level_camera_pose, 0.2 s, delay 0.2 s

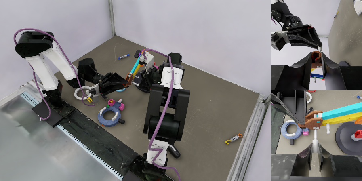R 22 592 593, -76 45 48, 53 0 85, 13. L -54 591 591, 86 -4 -52, -2 99 -10, 23. Camera 776, 0 73 68, 100 1 0
R505648398424545548553500585013 L487648398586496448498599490023

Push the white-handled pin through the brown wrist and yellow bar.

R503648400424545547553500585000 L487648398586496448498599490000
